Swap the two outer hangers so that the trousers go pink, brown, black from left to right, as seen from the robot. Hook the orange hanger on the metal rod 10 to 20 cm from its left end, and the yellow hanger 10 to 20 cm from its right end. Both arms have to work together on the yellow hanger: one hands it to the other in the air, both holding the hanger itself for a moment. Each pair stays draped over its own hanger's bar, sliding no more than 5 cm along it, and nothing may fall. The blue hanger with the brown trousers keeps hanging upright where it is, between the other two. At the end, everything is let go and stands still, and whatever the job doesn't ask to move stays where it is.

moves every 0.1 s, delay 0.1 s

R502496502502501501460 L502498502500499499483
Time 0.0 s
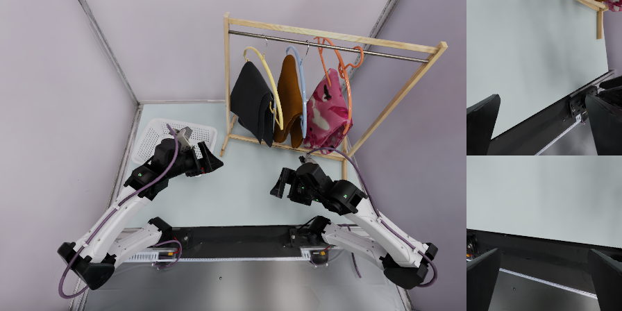C560 R543691328462578550588547494087 L481670348562551560573434481088

R505492505504501503460 L504495503501499498482
R510485509508502505466 L508490507501498496487
R513480513511502506492 L512485509502498494500
R516473516516502506495 L517478514503497491500
R517467519520502506500 L520469517505495488500
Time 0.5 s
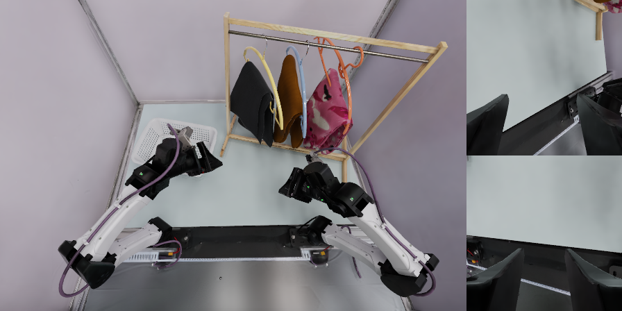C560 R547688330462574556586551492042 L482671349562552560572433483070

R519462522523503505500 L524458521507494485500
R521457524526503505500 L527450524508493482500
R521454524528503503500 L530441528509492479500
R521450524529503501500 L531436530510491477500
R520448522530502498500 L532433531510491476500
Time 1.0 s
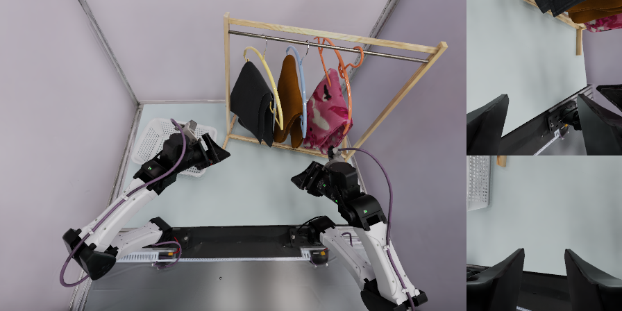C560 R558678338467557576582557493042 L489664355563543564565425487070

R520446522530502496500 L532432530510491475500
R522444522531503493500 L531431530510491475500
R522443521531503491500 L530431530509491474500
R523442520531503489500 L530430530509492474500
R524440520531503487500 L529430530509492473500
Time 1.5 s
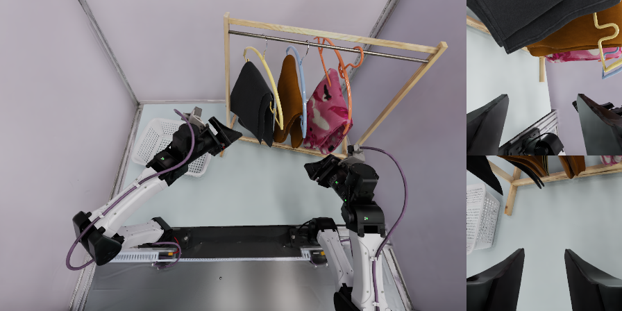C560 R569667346480536591584555497042 L501651366564526572549414488070

R526439520531502485500 L528430529509492473500
R525438519531502483500 L528431528509493473500
R526438520530500480500 L527432528509493474500
R525440521528499479500 L527433529509494475500
R525444523525498477500 L524438527508495477500
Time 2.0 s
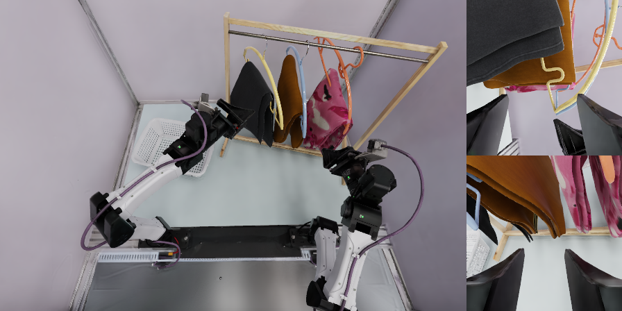C560 R581651353493510599590543502042 L512638378561508579529405487070

R525447524523497477500 L523443525508496479500
R516457518519495480500 L515452517507497483500
R515458519518494480500 L514457514506498486500
R515457521518493479500 L513460513506498488500
R512463519516494481500 L511462510506499490500
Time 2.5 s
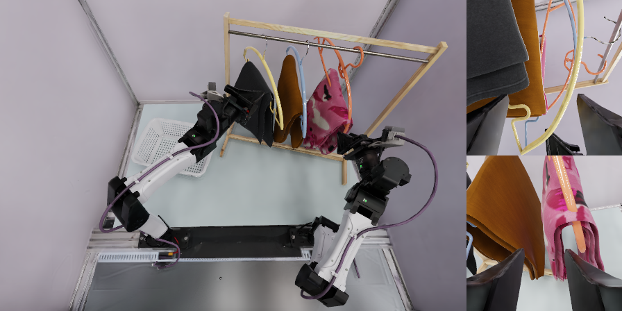C560 R590639361493491599597525509042 L519629388558496582515402485070

R513464524515494482500 L511468509505499492500
R509463523515493482500 L509473507504500494500
R507462521515493482500 L508473507504500494500
R504464520513495485500 L506476505504500495500
R500466515512496487500 L505480503503500496500
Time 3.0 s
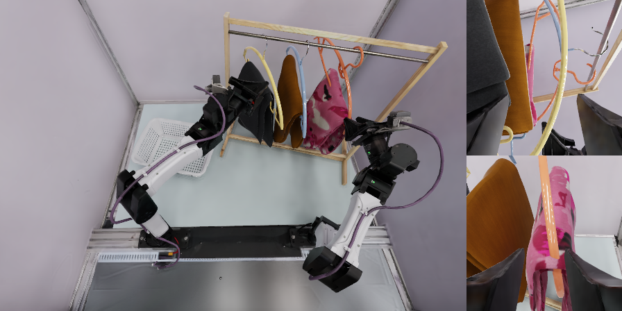C560 R596633372484483597598511518042 L523624393557492582511402483070

R496468512511497489500 L503481502503500496500
R495470509510498490500 L502480502503500496500
R495473508508498491500 L502481501503500496500
R498477505507500493500 L501481501503500496500
R499479505506501494500 L501482500503500496500
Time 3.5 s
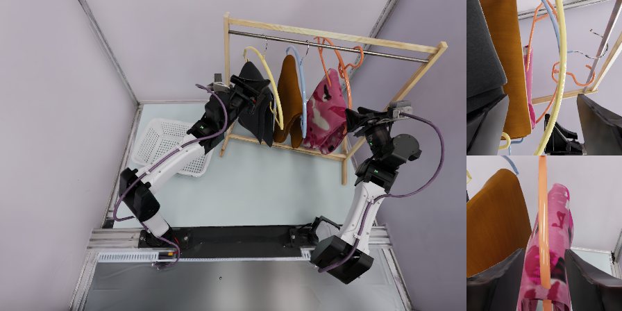C560 R597629378479479596597504522042 L524624394557492582511402483070

R498481505506501495500 L501481500503500496500
R498481507505502496500 L500481500503500496500
R499481507505502496500 L500481500503500496500
R500482505505503496500 L500484499503500497500
R501483502505503497500 L500489499
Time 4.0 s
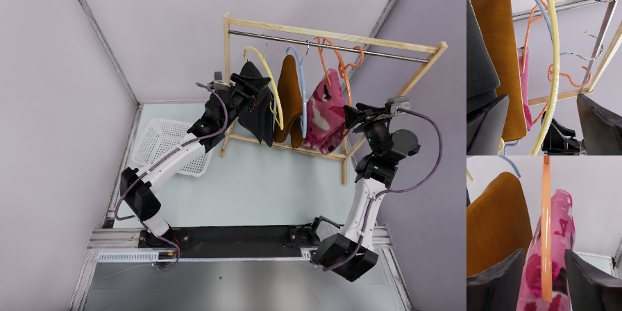C560 R595628381477479595597502524042 L524621394556490582509402482070

R501485500505503497500 L500495500
R501485500504502497500
R501485499504502497500
R501485499504502497500
R501487499504501497500
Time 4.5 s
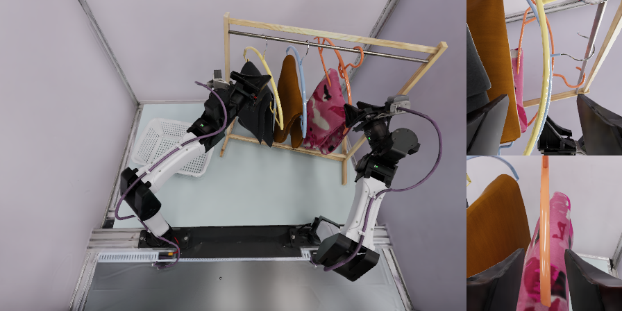C560 R596627381479478595597501522042 L524620394556488582508402480070

R500491500503501498500
R500496500
hold
hold
hold
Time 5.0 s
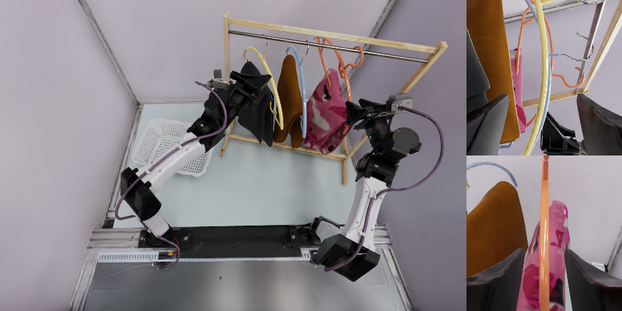C560 R596624381479475595598499521042 L524619394556488582508402480070

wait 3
R500499505 L503500505
R499498510501499500500 L506499510500500499500
R498497516 L509498516
R497496519 L511498519
R496493521 L511497518
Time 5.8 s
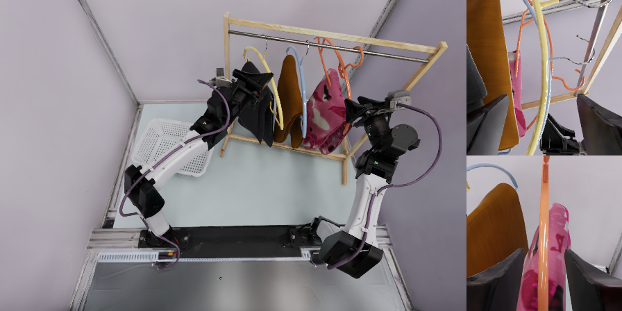C560 R595624384478475594597499522042 L527619397556487582507402479070

R497491520 L509496515
R498492515 L504499511
R500495512 L503501511498500501485
R500496511 L504502511498500501485
R499496509 L504502510498500502489
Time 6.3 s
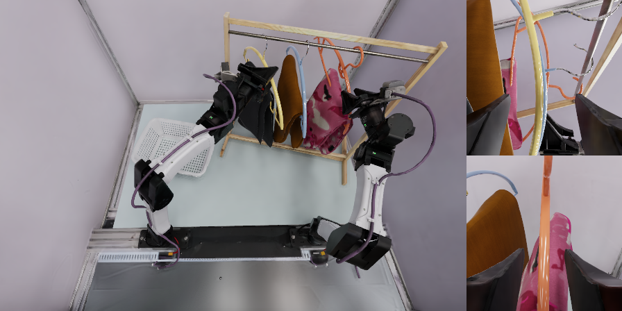C560 R593622391478475594597499523042 L530617401556485582506403478061

R499496509 L504505510498500502488
R499496508 L503505510497500502489
R499496507 L503504509497500502492
R498496508 L503503510498500502492
R498497508 L503504509497500502493
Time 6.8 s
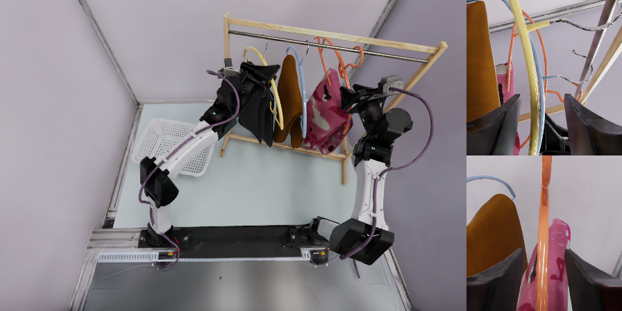C560 R593621394478474594598498522042 L533615404555484582506403477044

R498498506 L501505508497500502494
R500499503 L500507506497500502500
L499507504497500502500
L498506503498500502500
L498506503
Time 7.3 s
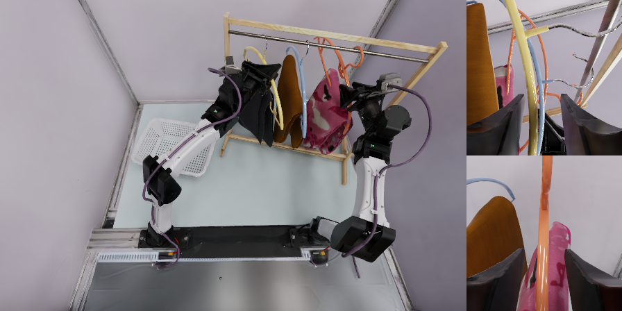C560 R593620396478474594598498522042 L534615406555484582506403478037

L498506503
L499505503
L500504502
L501502500
hold
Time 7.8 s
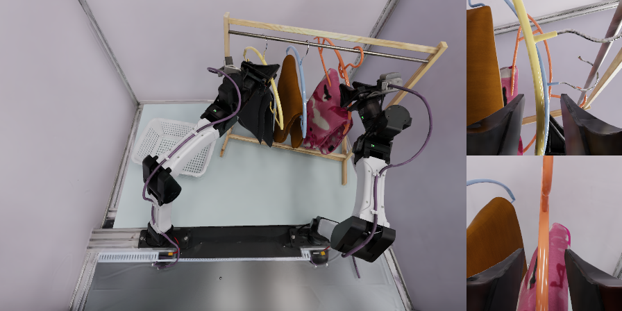C560 R593620396478474594598498522042 L533616407555487583508402479037

hold
L501499499
L501499499
hold
hold
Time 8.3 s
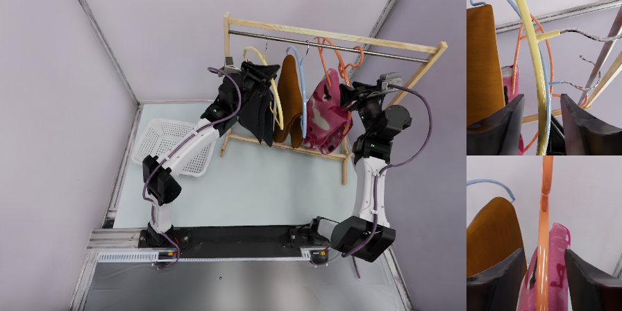C560 R593620396478474594598498522042 L533617407555487582508402480037

hold
R500501500500499500460 L500499500500500499463
R500501500500499500460 L500499500500500499463
R499501500500499500472 L500499500500500499477
R499501500500499500490 L500499500500500500495
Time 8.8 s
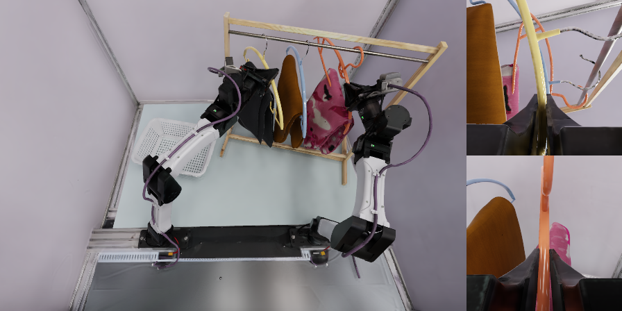C560 R593620396478474594598498522010 L533617407556487582508402480006

R499501500500499500490 L500499500500500500495
R499501500500499500490 L500499500500500500495
R499498501501500500490 L499498500501501500495
R498496502502500501490 L499496500502501501495
R498495503504502501490 L498496500504502501495
R499494503506503501490 L497495500506503502495
R499493503509504502490 L495496499509505502495
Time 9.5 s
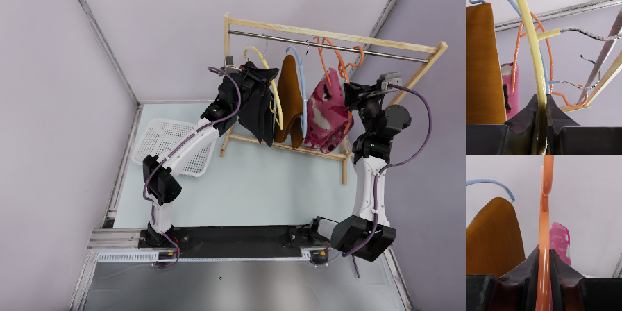C560 R592620397478474594598498522010 L533617407557487581507402480006

R500493502511506502490 L495496498511506502495
R501492501512506502490 L495496498513507502495
R500492500512506502490 L494496496514507502495
R501491496511505502490 L495495495513506502495
R501490494510504502490 L495494494513505502495
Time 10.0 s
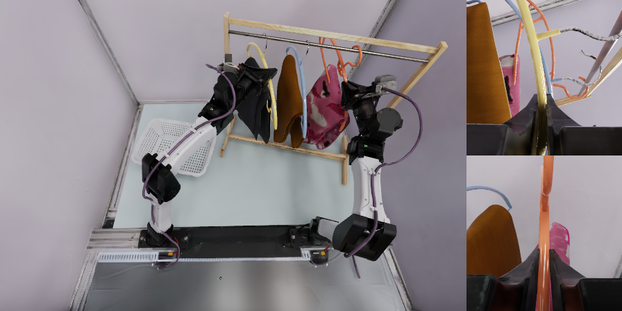C560 R591620398482467593598497518010 L532618408563483576507404473006

R502489493508504502490 L495493491511504502495
R502489493507503502490 L496492489511503501495
R501489493506503502490 L497492489509502501495
R501489493506502502490 L497491488508502501495
R501489493506502502490 L497491489507501501495
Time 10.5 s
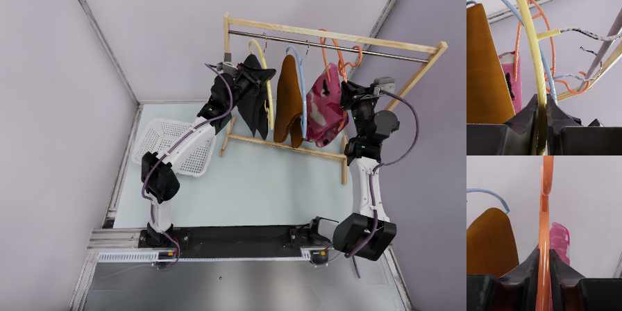C560 R592620399483464592599497517010 L532618408566480572507406467006

R501490493506502501490 L496490489507501501495
R500489493505502501490 L496490489507501501495
R499490494504501500490 L496491490507501501495
R498490495503500499490 L496490490506501501495
R498491496503499499490 L496489491505501500495
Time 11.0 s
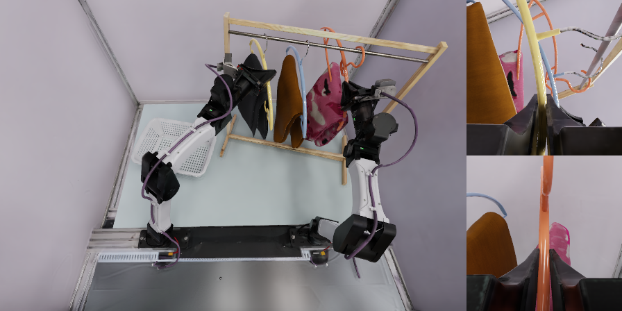C560 R592620398487462591599499514010 L532619408567479571507407465006

R498494498 L496489492503500499495
R499496499 L497489494503500499495
R499497499 L497489495
L497489498502499498495
L497489498502499498495
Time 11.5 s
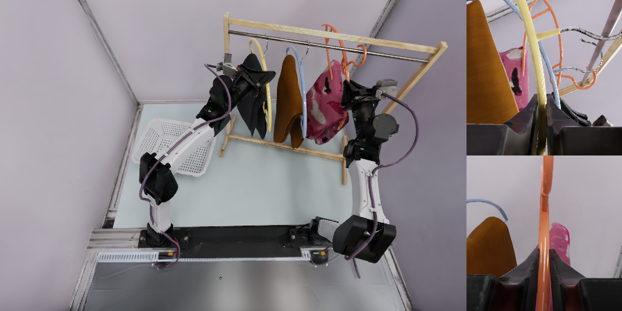C560 R592618397487459590599499514010 L531619406568479570509407463006

L497489498502499498495
L496490498
L496489498
L497490498
L497491499
L498493500
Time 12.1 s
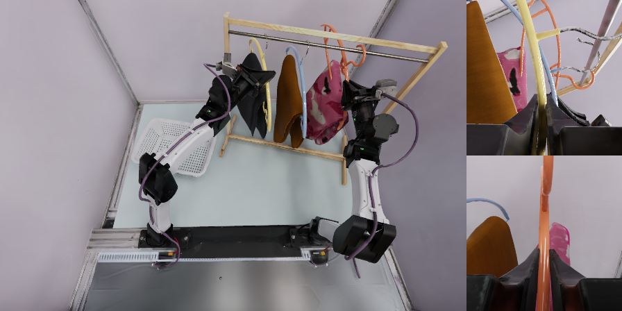C560 R592618397485460590599498515010 L531618406568478570509408463006

L498495501
L499495501
L499495501
L499495500
L499496500
L500496500
R501497497 L500495498501501499495
R503496495 L501495496500501500495
R504496492501500500490 L501492494
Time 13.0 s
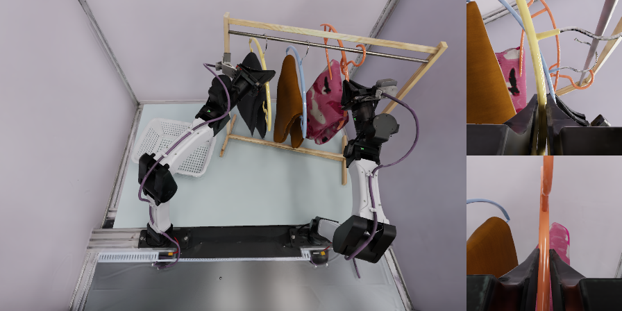C560 R591618397485459590599498515010 L531618406568478570508408463006

R505496489 L501490491500502500495
R507497487 L501488489500503500495
R507499487 L502488487500504500495
R507501486 L503488485500504501495
R507504486 L504488484499505501495
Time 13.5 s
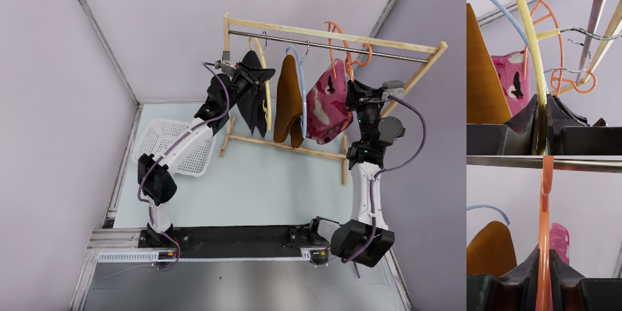C560 R593614392485457589599497515010 L530615405567476570508408462006

R509509484 L506490481499506501495
R511514482497499502490 L507490479499507501495
R513520477494500503490 L508490474499508501495
R513525475491501504490 L509489470499509501495
R509525473489503505490 L510489463499511500495
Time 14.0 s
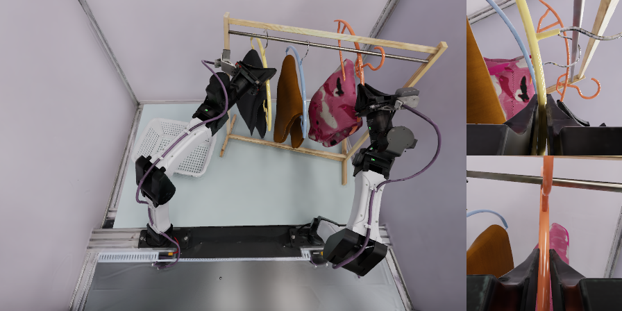C560 R597611383485454588599495514010 L531612401569477568507408461006

R505526474487505506490 L510491458498512500495
R502526474486507506490 L510495452496512501495
R501525473486509506490 L510503449492511502495
R504524484488508505490 L510515463490509503495
R506523484488510504490 L508517464488505503495
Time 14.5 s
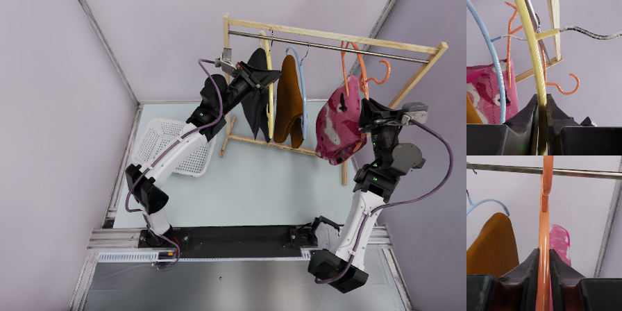C560 R595611368490461591600497509010 L532603386575473561501409459006

R509521483488513504490 L505519466486501503495
R511519486489514504490 L504522472487499504495
R509517479490515504490 L499521471485495504495
R506513473491516503490 L495521474485491504495
R505512474492515502490 L495527482485490505495
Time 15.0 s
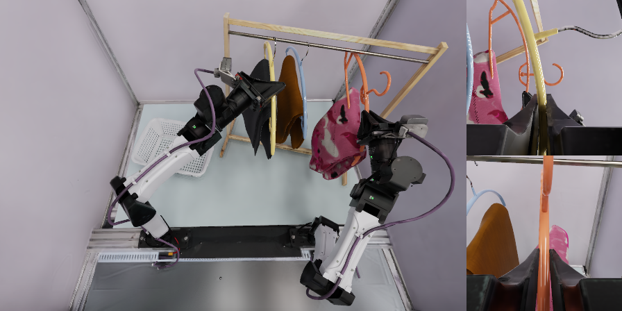C560 R592612357500465594600499500010 L531598369576474560498407463006

R504511473493514502490 L493529486485488505495
R504511473493513502490 L492531492486486506495
R504510470494513502490 L491534495486484506495
R505510480494511502490 L498537500487488507495
R505505479496509501490 L497537502488487508495
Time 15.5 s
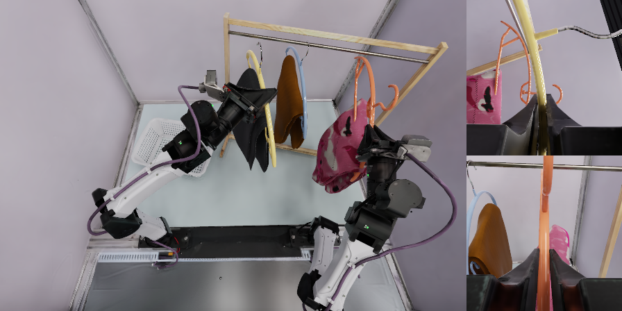C560 R589609342511464593599499487010 L523594358565476572499405469006

R505503479496508501490 L495537505489486508495
R506501473497509501490 L493539503489484509495
R507501479497508500490 L498540503491488510495
R508498478499507500490 L495538506492487511495
R509497480498505500490 L493537510493485512495
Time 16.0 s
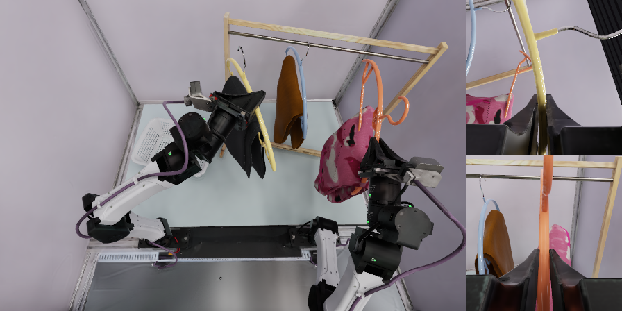C560 R586604329514460590599499484010 L514591354552477582500404473006

R506495476498503500490 L492539511493484513495
R506498483498503500490 L500541510493488513495
R507496480498502500490 L500542512494488514495
R506497481497499500490 L500542514494488514495
R504495478496496500490 L499541515495486514495
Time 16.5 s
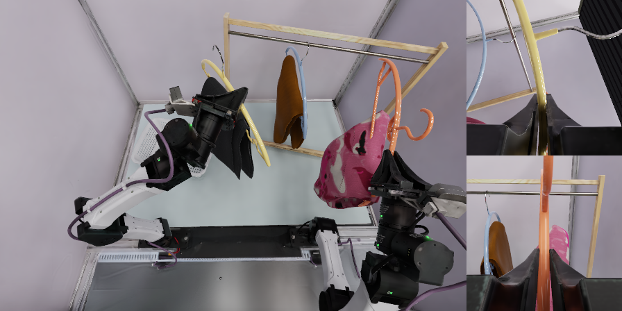C560 R585597315514454588599501485010 L503590355536477590503403475006

R505498488496498499490 L506539513495490513495
R505500490494496499490 L505536513495491513495
R503503493492492498490 L504535514495491513495
R501504493491489497490 L507537514495492514495
R500501493491486496490 L506537516495491514495
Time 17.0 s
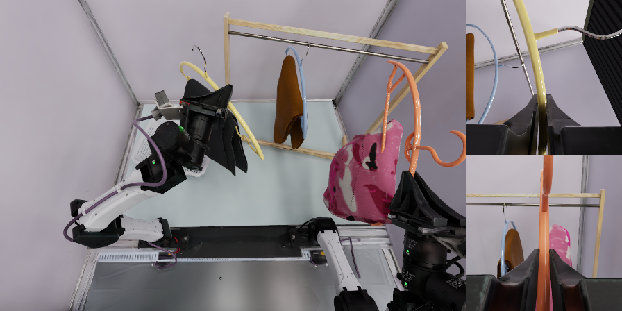C560 R586591299504447585600503496010 L494589356522478595507403476006

R498503499490483495490 L507538517495491514495
R495506508487480493490 L511539517495492515495
R491508515486477492490 L515539517495494515495
R486510523486477491490 L520539516494497515495
R480511528486475490490 L525540515494499515495
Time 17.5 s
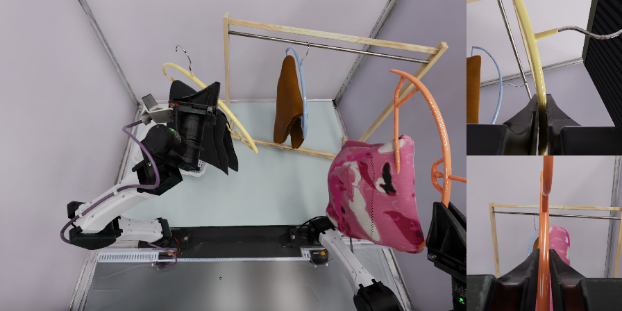C560 R590587283483442580598502521010 L487588357511477597509403476006

R475511533486474489490 L529541513494501516495
R471509535486473489490 L531541512494502516495
R467508539486473490490 L532541512494503516495
R463508543486473490490 L533542512494503516495
R455511551485475489490 L531539512494503515495
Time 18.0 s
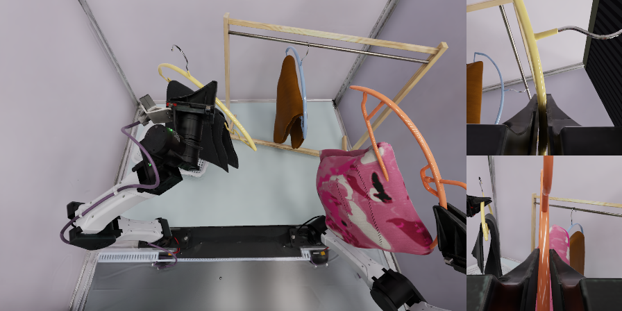C560 R589588283455447572586497551010 L486589358509477597511403476006

R449513558484476489490 L527532510495503513495
R453510552486484490490 L520522506496503510495
R459505544489489492490 L511511501498503505495
R460503543492494493490 L502501498
R458507547492495493490 L498496498
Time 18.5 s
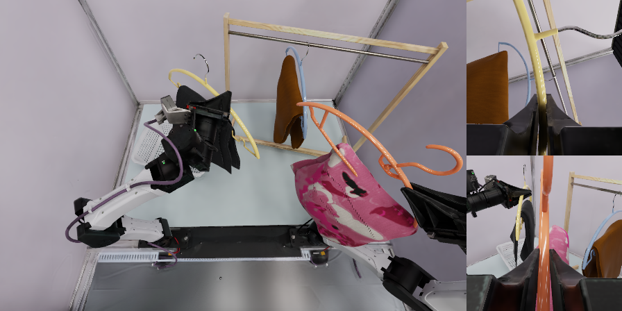C560 R580591294435459564571498570010 L494599361513484598524405481006

R453511554491494492490 L496495498
R459509546492496493490 L495495499
R460508548493500493490 L495495499
R459509550495504493490 L495495499
R456513555494505492490 L495495499
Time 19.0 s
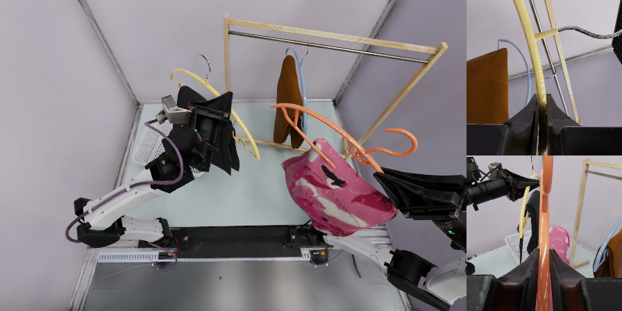C560 R571594304429467562566500576010 L495599361515484598524405481006

R460513548495504493490 L495495499
R460513548496505493490 L495495499
R461515548497507493490 L496496499
R460517550498508493490 L497497499
R464515543498507493490 L498497500
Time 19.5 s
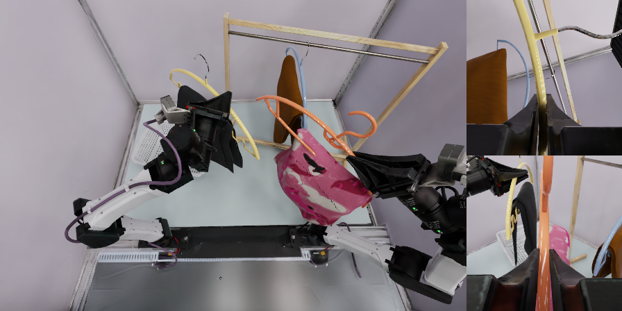C560 R562598316430473567569501572010 L494599361515484598523404481006

R463516544498507494490 L498498500
R462516545498508495490 L498498500
R460519548499509495490 L498498500
R464517540499506495490 L499498500
R466518543499510496490
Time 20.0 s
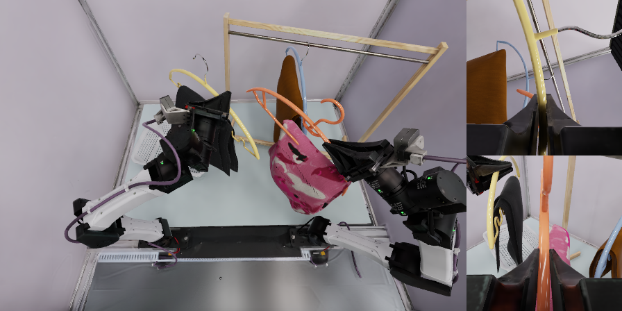C560 R552603327433477571573500569010 L494598361514484598522404481006

R471517547499514498490
R469519550499514499490
R471517541499510498490
R470518543499510499490
R472518544500510500490
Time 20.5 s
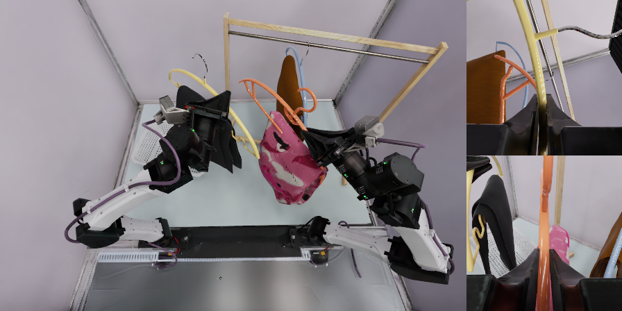C560 R543607340441479578580501560010 L494598361513484598522404481006

R472519548500511501490
R476517540499509500490
R477516541499509500490
R479516543500510500490
R480517549501512501490
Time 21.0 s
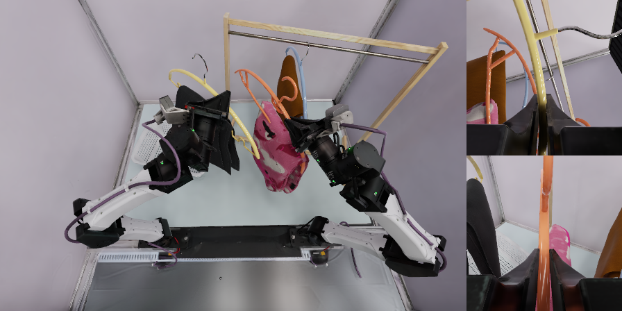C560 R535610352450479584586503551010 L494598361513484598522404481006

R484517540501510501490
R483518542501509499490
R484517544502509498490
R485513548504510499490
R487512539504508498490
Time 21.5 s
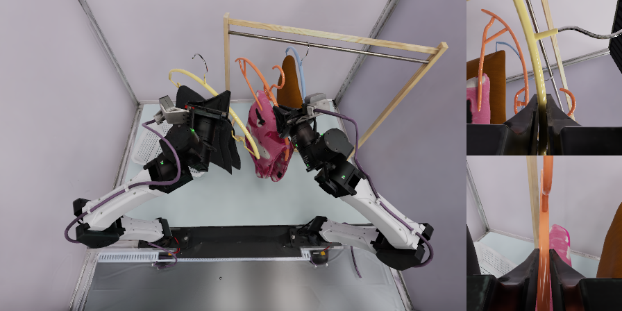C560 R530613367461478589591504541010 L494598361513484598522404481006

R487512539504508497490
R488509540505509497490
R488508547507511497490
R488507552508515498490
R492501547510517499490
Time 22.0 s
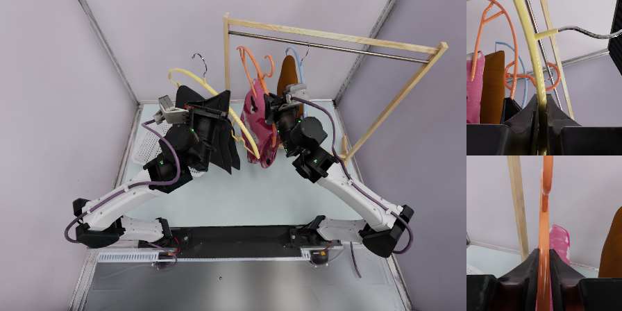C560 R524617382471475592595502531010 L493598361513483598522404481006

R499492533510514501490
R508485524512513503490
R514482519513512504490
R513484515511510503490
R510491516509508501490
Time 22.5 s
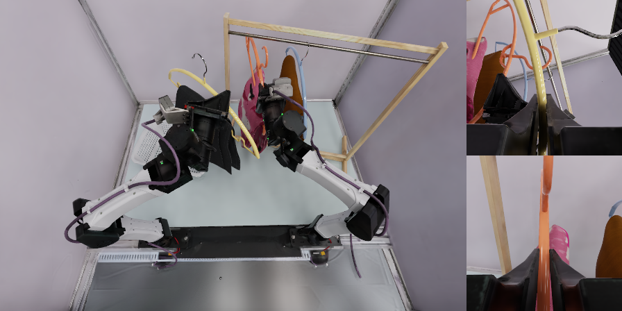C560 R523617394485466593599502516010 L493598361513483598522404481006

R507497515507506499490
R506498515506505498490
R505500515505504497490
R502502514503502496490
R500503513502501496490
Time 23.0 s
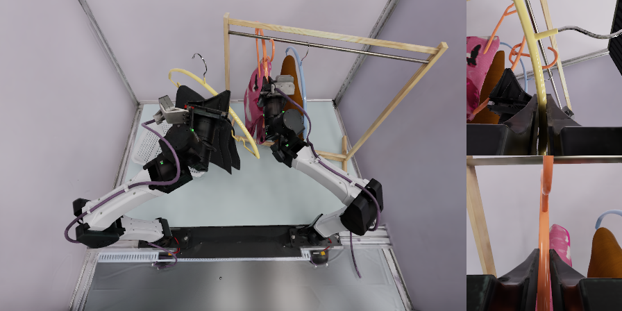C560 R526615398493459591600503509010 L493598361513483598522404481006

R497503513501499496490
R495505513500498496490
R494505511500498496490
R492507509500497496490
R491508507500497495490
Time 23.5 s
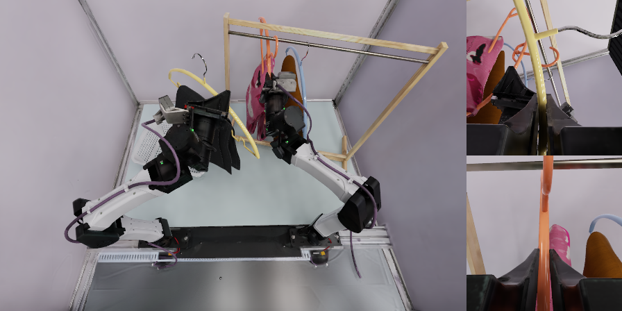C560 R528614401496458591600504506010 L493598361513483598522404481006

R491508507500497495490
R491507506500497495490
R491507506500497496490
R492507505500497496490
R494504503500498497490
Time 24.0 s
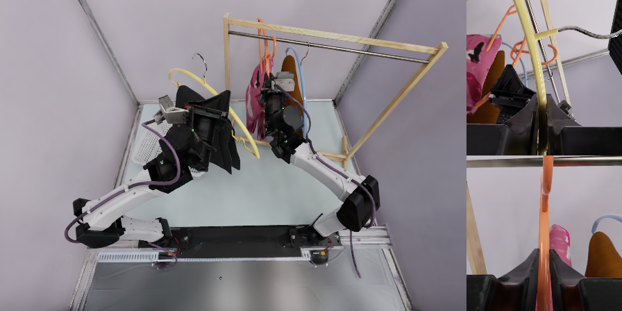C560 R527615402494458591600502508010 L494598361513484598522404481006

R498501501
hold
hold
hold
hold
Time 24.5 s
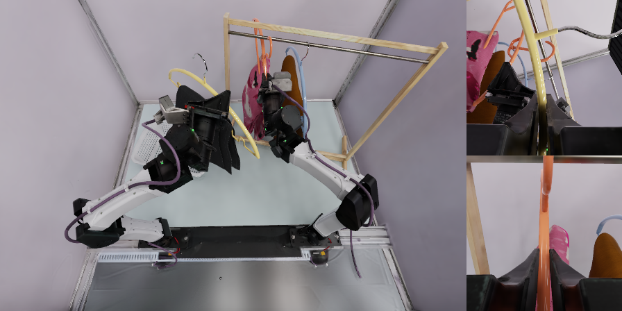C560 R525615403491458590600500510010 L494598361513484598522404481006

hold
hold
hold
hold
hold
